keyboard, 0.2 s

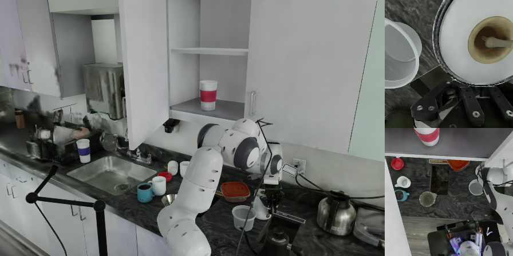R 391 815 1174, 5 99 -11, 92 0 40, 21. Camera 887, 0 31 95, 100 0 0

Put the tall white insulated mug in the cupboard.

> x21
